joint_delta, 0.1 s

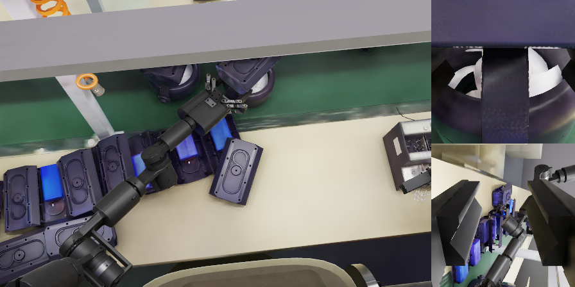R joints -24 18 5 -69 -23 -105 -24, 246 -417 264, -30 91 -28, -9 26 96, 30. L joints -110 -107 134 -47 48 -4 -49, 621 -87 103, 64 -72 -26, -75 -66 -1, 69. Camera 60 37 1232, 32 -3 -95, -10 -99 0

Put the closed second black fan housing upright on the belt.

R500500500500500500500502 L507518520474498512482501
